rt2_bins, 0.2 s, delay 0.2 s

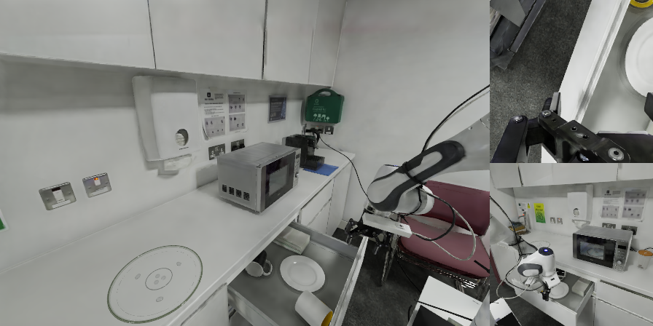R 349 -70 -13, 8 17 -98, 84 53 16, 87. Camera 144 662 548, 74 -59 -32, -62 -78 0

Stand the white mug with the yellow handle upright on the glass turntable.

0 133 146 127 121 127 148 1
